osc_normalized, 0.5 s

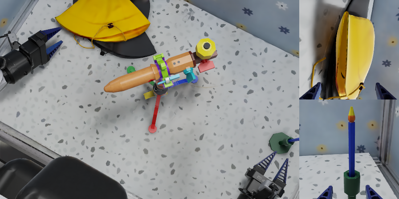R 423 -432 120, 100 -9 1, -9 -100 1, 39. L 438 385 74, 90 -17 -39, 41 8 91, 63. Camera 191 -101 1317, 16 9 -98, 48 -87 0

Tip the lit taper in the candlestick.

[-0.001, -0.001, -0.004, 0.019, 0.010, -0.002, 0.24, 0.052, 0.093, -0.083, 0.140, -0.026, 0.024, -0.20]
